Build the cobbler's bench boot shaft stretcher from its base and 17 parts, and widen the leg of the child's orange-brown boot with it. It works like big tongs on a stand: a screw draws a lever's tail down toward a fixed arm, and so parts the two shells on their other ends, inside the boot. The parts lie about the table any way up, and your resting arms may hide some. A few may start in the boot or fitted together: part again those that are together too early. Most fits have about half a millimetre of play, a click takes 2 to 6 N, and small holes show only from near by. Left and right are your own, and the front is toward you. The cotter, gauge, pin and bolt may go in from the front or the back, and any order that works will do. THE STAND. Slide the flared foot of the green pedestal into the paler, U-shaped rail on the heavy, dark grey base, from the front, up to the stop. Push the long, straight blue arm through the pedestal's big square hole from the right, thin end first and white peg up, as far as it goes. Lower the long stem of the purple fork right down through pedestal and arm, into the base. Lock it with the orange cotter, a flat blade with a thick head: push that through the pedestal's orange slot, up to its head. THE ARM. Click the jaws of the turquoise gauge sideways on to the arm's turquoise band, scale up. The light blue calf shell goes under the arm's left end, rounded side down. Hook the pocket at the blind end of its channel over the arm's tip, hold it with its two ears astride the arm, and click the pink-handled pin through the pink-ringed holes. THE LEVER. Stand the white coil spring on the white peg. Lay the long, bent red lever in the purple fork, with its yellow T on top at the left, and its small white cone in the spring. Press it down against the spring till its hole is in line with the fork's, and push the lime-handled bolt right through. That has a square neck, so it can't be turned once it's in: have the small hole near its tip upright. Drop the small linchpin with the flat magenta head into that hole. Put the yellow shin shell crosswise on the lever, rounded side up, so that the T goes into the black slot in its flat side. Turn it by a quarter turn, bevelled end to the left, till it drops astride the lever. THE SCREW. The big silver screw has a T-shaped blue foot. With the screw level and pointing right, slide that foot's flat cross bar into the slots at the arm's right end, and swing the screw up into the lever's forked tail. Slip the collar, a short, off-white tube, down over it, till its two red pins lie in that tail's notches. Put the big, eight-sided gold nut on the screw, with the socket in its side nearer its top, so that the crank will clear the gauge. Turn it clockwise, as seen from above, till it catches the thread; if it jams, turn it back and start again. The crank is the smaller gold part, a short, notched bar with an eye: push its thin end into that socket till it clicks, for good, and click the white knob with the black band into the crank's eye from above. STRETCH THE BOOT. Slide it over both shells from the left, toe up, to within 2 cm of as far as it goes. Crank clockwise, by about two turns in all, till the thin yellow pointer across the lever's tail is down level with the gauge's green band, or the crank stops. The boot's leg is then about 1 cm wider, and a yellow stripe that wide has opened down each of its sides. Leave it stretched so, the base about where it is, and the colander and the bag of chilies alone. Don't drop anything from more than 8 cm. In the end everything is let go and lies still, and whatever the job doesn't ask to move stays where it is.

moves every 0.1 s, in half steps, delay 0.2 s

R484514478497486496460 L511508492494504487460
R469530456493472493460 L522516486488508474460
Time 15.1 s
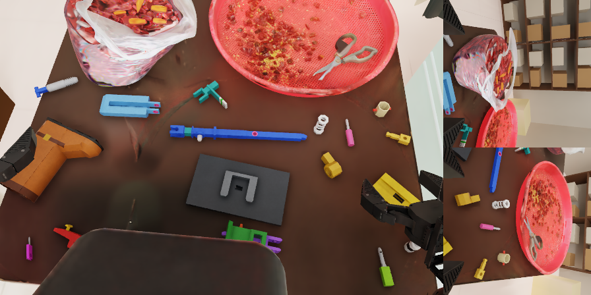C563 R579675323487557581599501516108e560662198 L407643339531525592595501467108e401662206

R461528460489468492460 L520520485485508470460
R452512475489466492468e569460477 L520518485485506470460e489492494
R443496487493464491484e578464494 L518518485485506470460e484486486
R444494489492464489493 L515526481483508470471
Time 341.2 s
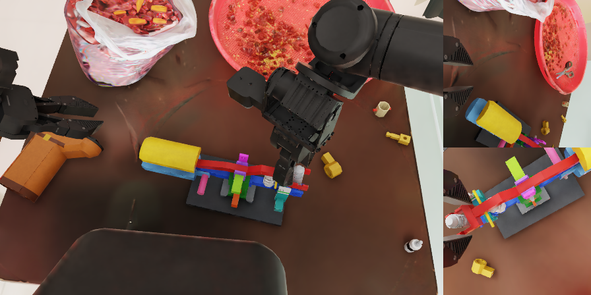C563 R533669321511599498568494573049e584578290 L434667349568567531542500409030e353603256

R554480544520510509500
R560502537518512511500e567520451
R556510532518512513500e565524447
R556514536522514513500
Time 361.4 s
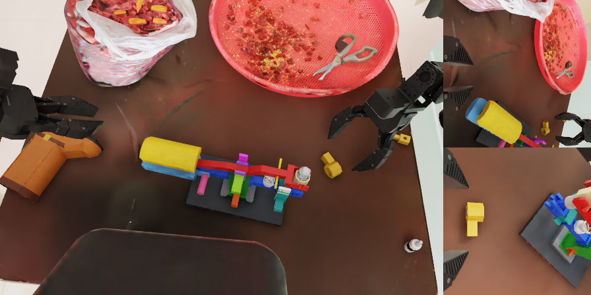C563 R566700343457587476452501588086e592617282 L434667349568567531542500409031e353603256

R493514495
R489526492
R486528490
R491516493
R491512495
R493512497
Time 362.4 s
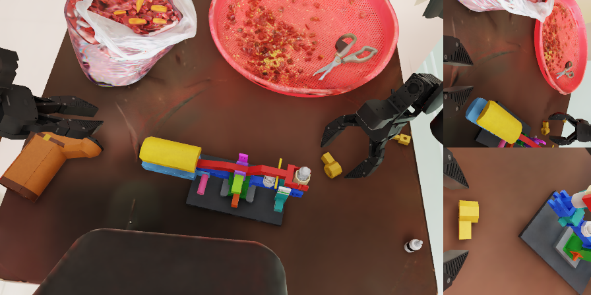C563 R563706341457587476452501588086e592619282 L434667349568567531542500409031e353603256

R493512497
R496506499
hold
hold
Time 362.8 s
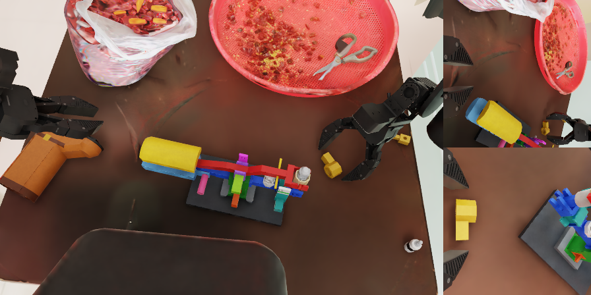C563 R562708340457587476452501588086e591619282 L434667349568567531542500409031e353603256

hold
R500500500500502500460
R500500500500502500460
R502500500500500500466
R500498502500500500484
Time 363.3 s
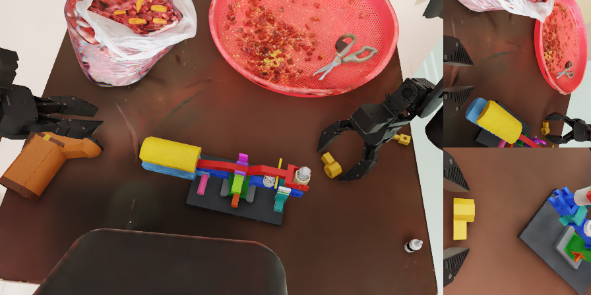C563 R561708340457587476452501588070e591620282 L434667349568567531542500409031e353603256

R500498500500500500489
R500500500500500500489
R500500502500500500489
hold
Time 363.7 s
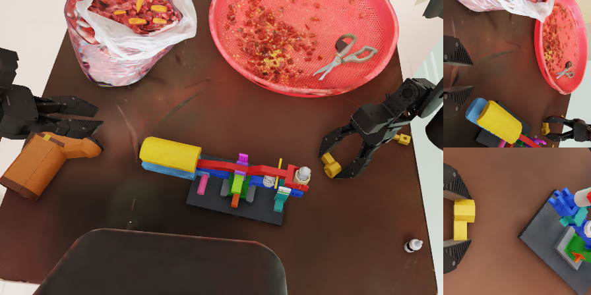C563 R561708340457587475452501588056e591620282 L434667349568567531542500409031e353603256

hold
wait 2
R497454496502498502490
R495410495504496501490
R493388493514488502490
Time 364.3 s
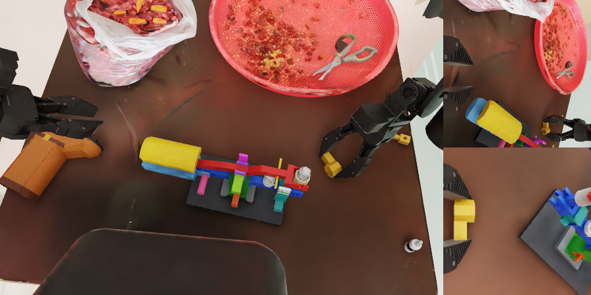C563 R561707340457587475452501588056e592618281 L434667349568567531542500409031e353603256

R482392487521480505490
R481414485525476506490
R484436488528476508490
R486454488526474508490e520496471
